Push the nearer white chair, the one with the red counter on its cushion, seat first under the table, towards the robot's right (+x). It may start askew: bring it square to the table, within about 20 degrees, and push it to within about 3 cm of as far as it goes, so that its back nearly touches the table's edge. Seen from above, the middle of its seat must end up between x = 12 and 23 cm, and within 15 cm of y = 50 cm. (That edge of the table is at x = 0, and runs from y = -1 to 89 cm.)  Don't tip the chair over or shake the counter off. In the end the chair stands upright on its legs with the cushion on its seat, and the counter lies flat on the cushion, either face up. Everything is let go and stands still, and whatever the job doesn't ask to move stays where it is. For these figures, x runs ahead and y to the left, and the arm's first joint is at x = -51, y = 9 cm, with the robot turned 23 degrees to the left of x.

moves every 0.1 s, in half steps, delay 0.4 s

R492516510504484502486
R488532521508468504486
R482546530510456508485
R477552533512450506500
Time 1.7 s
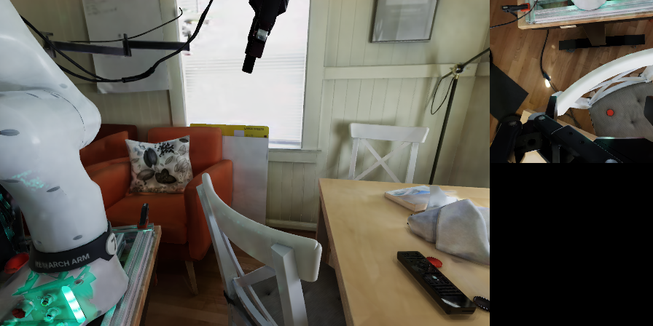C518 R502496373472592473485523596088e413436347

R474554533513448505500
R471552532515446504500
R470552531516446506500
R471552528516446506500
R471554525516446506500
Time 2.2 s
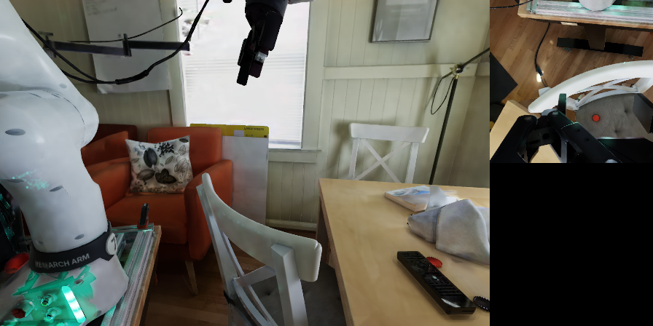C518 R501502377474592471464518591070e412436346

R471556525516446506500
R473556524516446506500
R473556524519446506500
R473556521519446506500
R475556520519448506500
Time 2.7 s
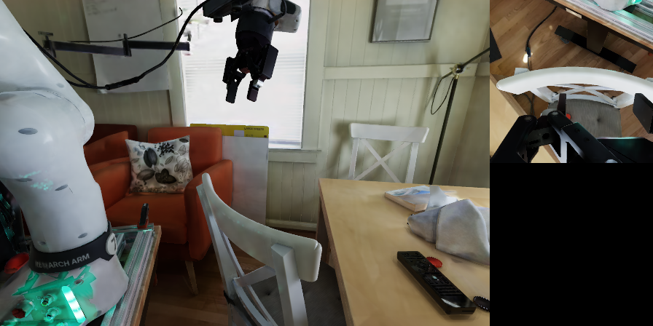C518 R497513382478593470435509575070e410436344

R475556517519448506500
R475558517519448506500
R477558516519446506500
R476558514517446507500
R478558513517446507500
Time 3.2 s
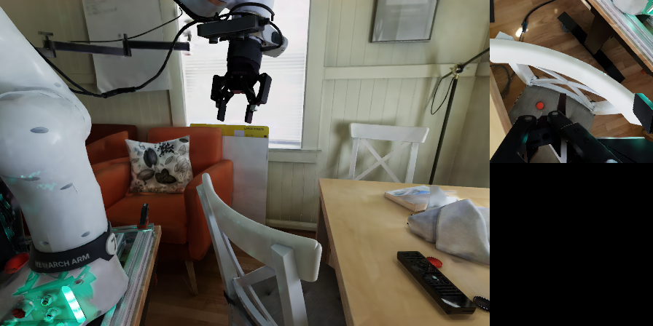C518 R493524387483594471413499549070e408437342

R479558512519446506500
R480560509519446506500
R481560508519446506500
R482558505519446506500
R483558504517446507500
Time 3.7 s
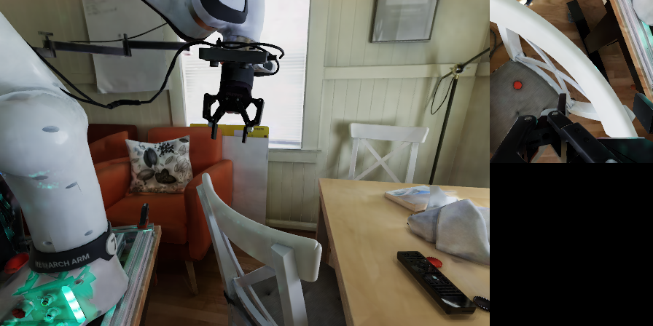C518 R490536389486595473402491517070e407437339

R484554501517450507500
R487548499516454506500
R490540500515462504500
R493532500511472502500
R496526501509480499500
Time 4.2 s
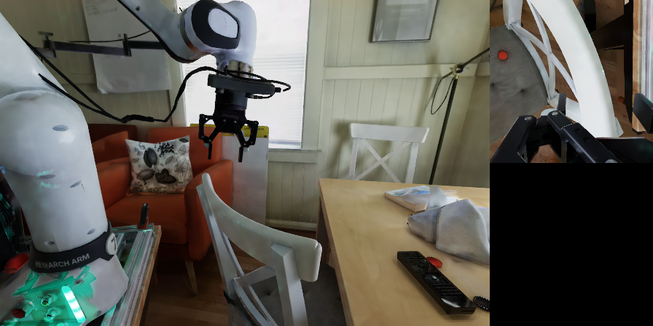C518 R488548390489597477403484483070e408437337

R498520501506486498500
R498518501506488498500
R500518500506490498500
R503518500504490499500
R503516500504492499500
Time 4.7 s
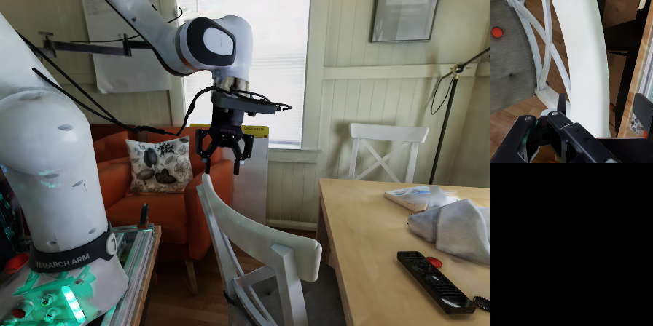C518 R486556390489597481408482464070e409437336

R504512502503492498500
R504508502503494498500
R505504504
R505502504
R505500504
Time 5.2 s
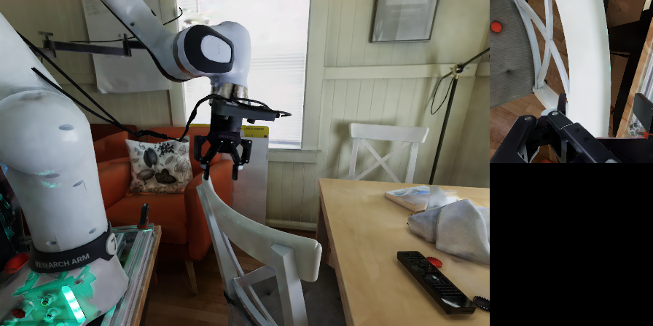C518 R485559389489598482410483460070e409437336

R505500504
R504500502
hold
hold
hold
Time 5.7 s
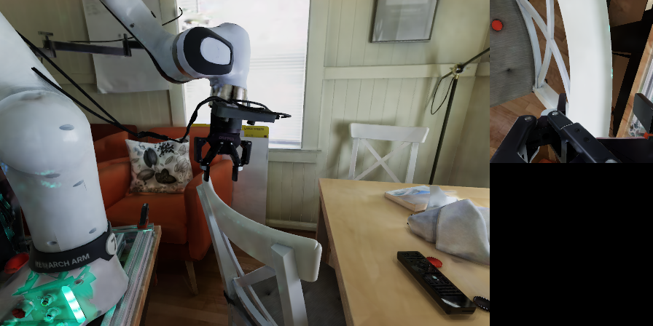C518 R485560389490598482411483459070e409437336

hold
R495520496
R489542491
R485570486500500500491
R483588483498502501491
R485592481498502501485
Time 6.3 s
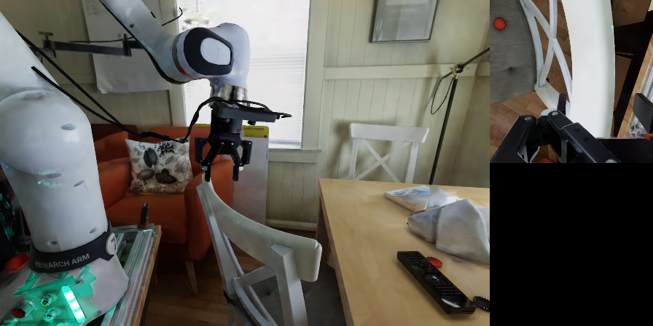C518 R486560390491598483411484457070e410437335

R489588484497502502492
R495560489497504502460
R501534492497506502460
R507514495497506500460
R507504495497506500461
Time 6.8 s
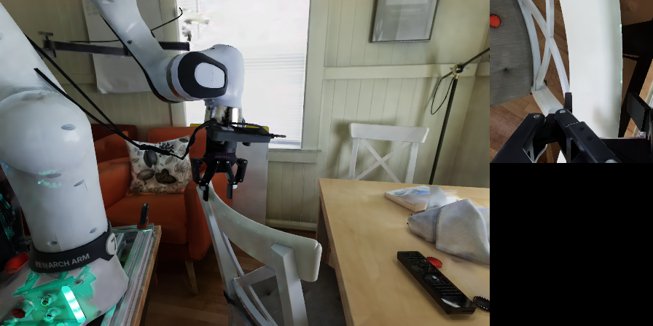C518 R483572387492598484412485456056e413436338

R507504495497506500461
R507504495497506500461
R507504495497506500490
R507504495497506500490
R507504495497506500490
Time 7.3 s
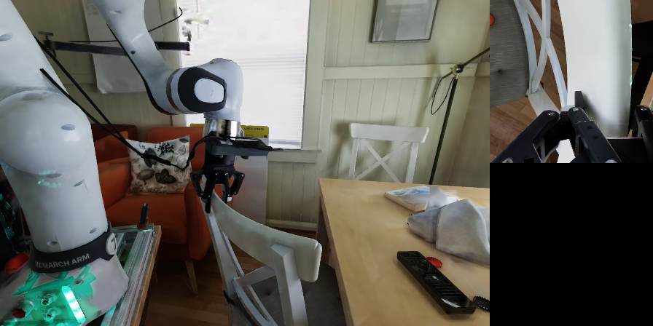C518 R482578387491598483412484455039e418435341

R507504495497506500490
R502488506497506500490
R495478513497508500490
R487470526497508500490
R476464536497510500490
R467464547497512500490
R458464556498512501490
R455464561498512501490
R453464562500512503490
R453460565500514503490
R453460565501514502490
R454460566500514503490
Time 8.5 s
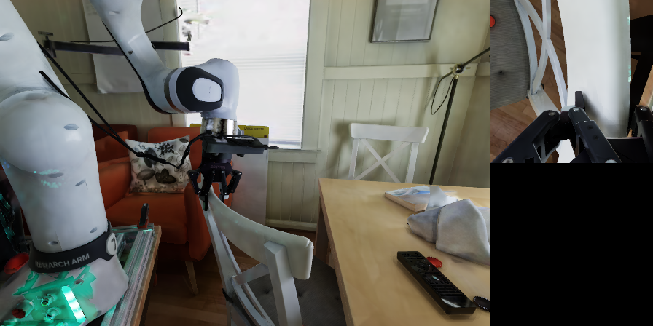C518 R479577390491598483411485458039e417435341

R454460566501514504490
R455460568501514504490
R454460571501514504490
R455460575501514504490
R455460575501514504490
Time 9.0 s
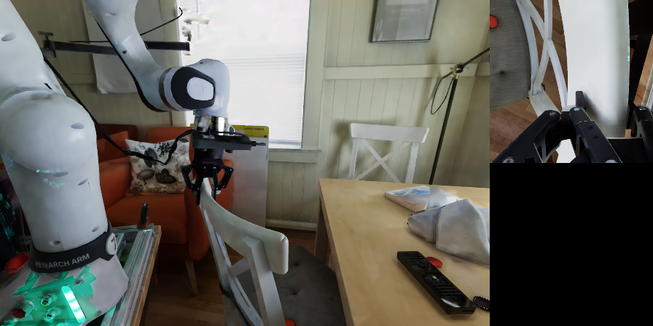C518 R473577397491598483408485464038e416435342

R456460577502516506490
R456460580502516506490
R457460581502516506490
R456460587502516506490
R449460599502518506490
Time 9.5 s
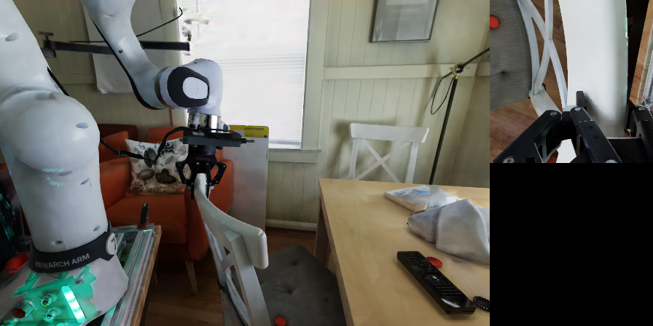C518 R468576403491598484405486471036e416435343

R451460600502516506490
R456460594502516506490
R459460592502516506490
R461460591503516508490
R464460591503516508490
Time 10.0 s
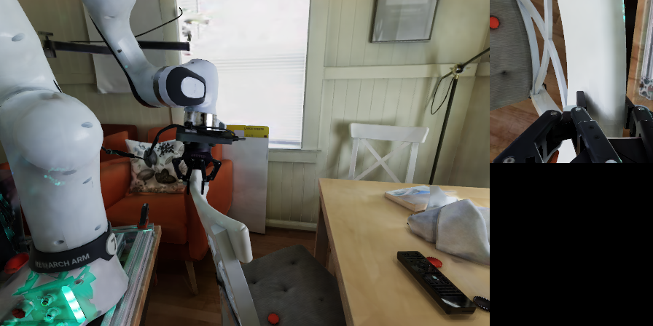C518 R464576410490598484403487478036e418435345

R463460594505516507490e508500526
R460450606503520508490e511502529
R455450621503522508490
R459450619503520508490
R465450610505518507490
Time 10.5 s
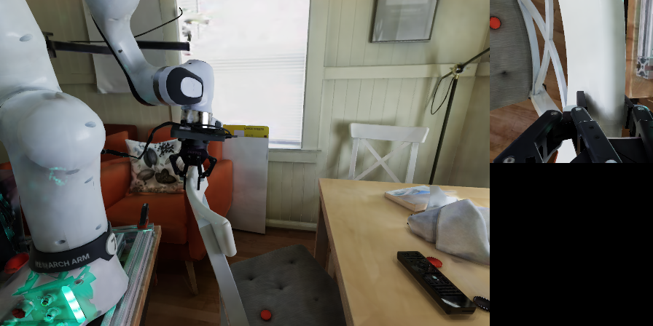C518 R460576417489598484402487483035e420435348

R469452602505516507490
R473452597505516507490
R473450597505516507490
R473450602506516505490e512504528
R468450615506520505490
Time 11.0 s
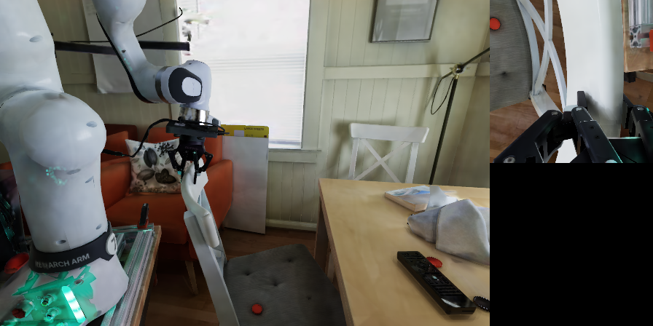C518 R455575428487598485401486493034e423435354

R469450617506518505490
R473450612506516505490
R477446606506514505490
R478446605506514505490
R480448604505514504490
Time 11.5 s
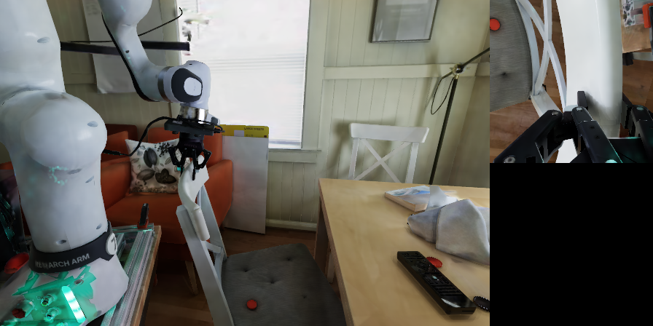C518 R453575436486598486401486501034e425436358

R482450603505514504490
R484450604505514504490
R484454604505514504490
R486458602507514503490
R488462601507514503490
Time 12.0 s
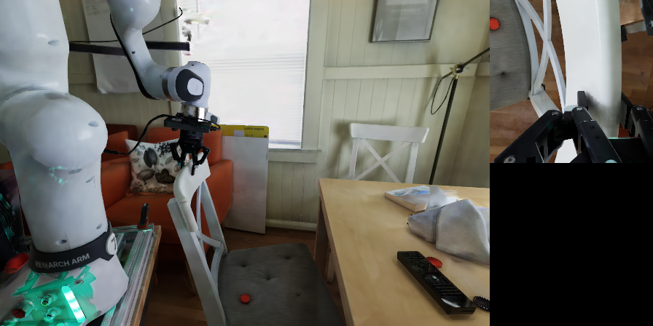C518 R451574446485598487401486508034e429437364

R488464601507514503490
R491468602507514503490
R492472603507514503490
R493476602505514504490
R497470604505514504490
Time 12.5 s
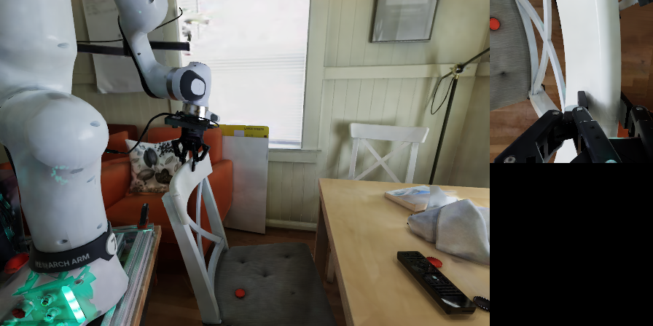C518 R449574455484598488402486516033e433439370

R499472603505514504490
R500476588507510503490
R501480585507510503490
R503474581507510503490e521518530
R505476587508512504490
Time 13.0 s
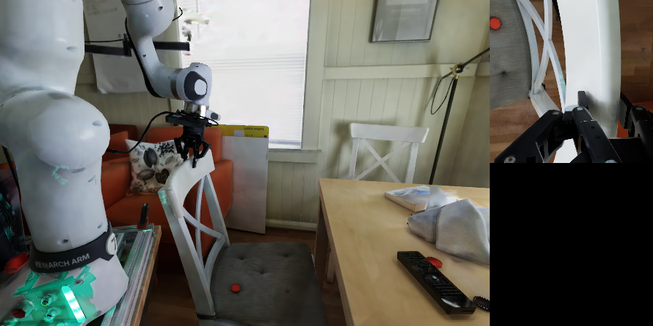C518 R449574464483598489404486523033e436442375

R504480583508510504490
R502484577508508504490
R503482571507506503490
R503484571507506503490
R503488571507508503490
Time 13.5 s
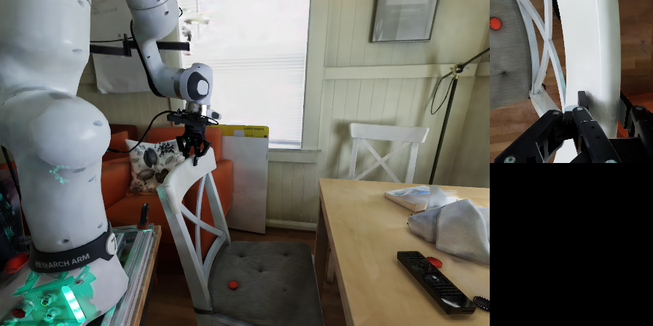C518 R449574470483598490405486528033e438443378

R504488565507506503490
R504492561507504503490
R502494555507504503490
R503488554508504504490
R500500500500500500490
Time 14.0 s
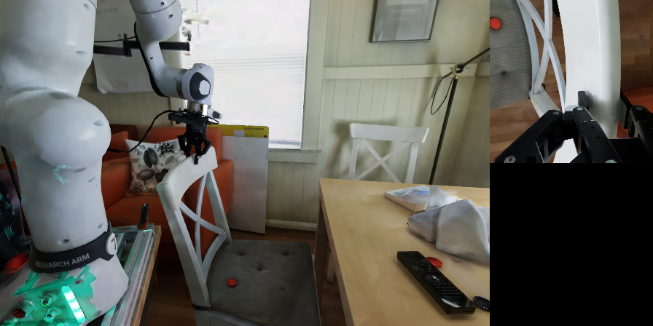C518 R449574474483598490406486530033e439445381

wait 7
R500500500500500500520
R500500500500500500520
R500500500500500500520
R499500498500500500512
hold
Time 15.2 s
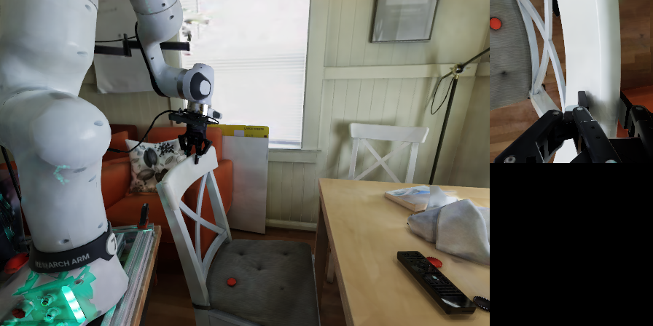C518 R449574474483598490406486531033e440445381

hold
hold
hold
hold
hold
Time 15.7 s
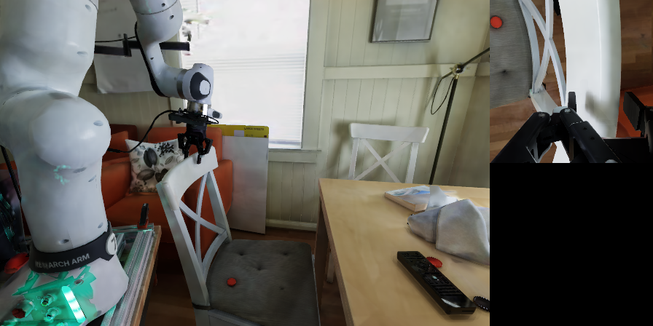C518 R449574474483598491406487530052e440445381

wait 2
R505470504510502500500
R510442508520502498500
R478426500534502493500
R443418488544502489500
R413442470533502477494
R402466454520506466494
R415484455511508470495
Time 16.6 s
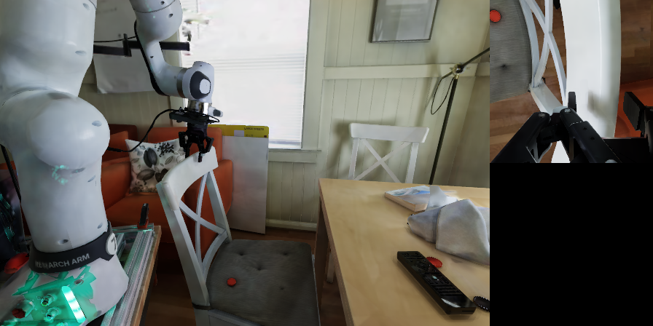C518 R450571477484599496406485530052e438444379

R415506462502508467491
R430524463494510467491
R446528472492512471494
R454546473487512470496
R463562475481512469500
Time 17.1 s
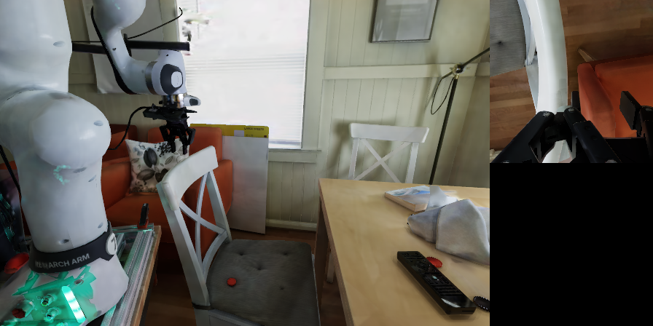C518 R436564474498599512405495530045e426438367

R473560479480512475500
R484570487477512474500
R497576492473512472500
R503568498477510477500
R512576499476510476500
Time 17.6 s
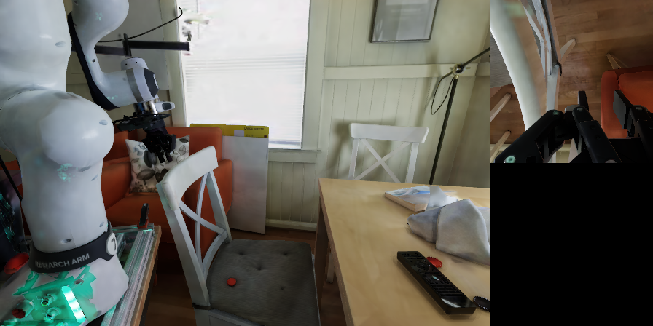C518 R426571466520598506408517534033e423438368

R523582498474508469500
R526570502478508472500
R528576502477506470500
R537580501474506467500
R536568502477506470500
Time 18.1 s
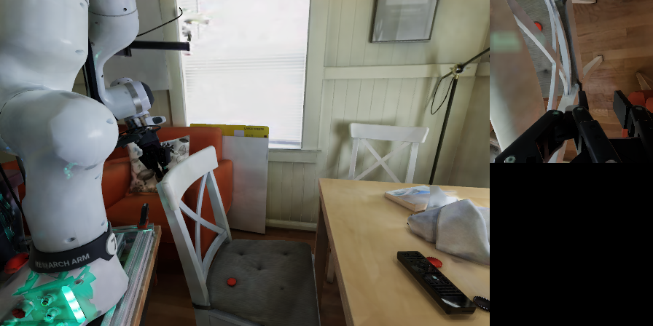C518 R426584461536593492413536534033e428444381

R540572501474504467500
R547574501475502464500
R541564503477502467500
R544564503480502468500
R544558503483502468500
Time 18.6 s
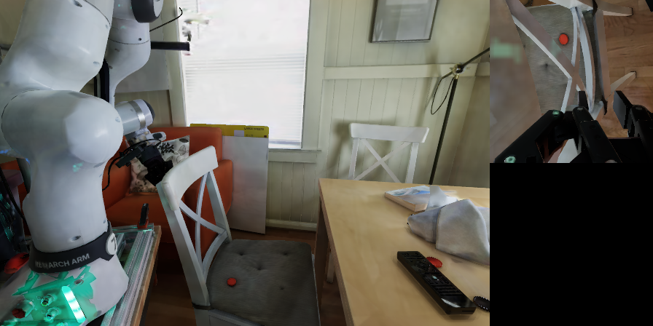C518 R431597458550584478422555530033e431454397

R545552505485500469500
R539546504489500471500
R531532505491500477500
R527524508493500480500
R526516509496502483500
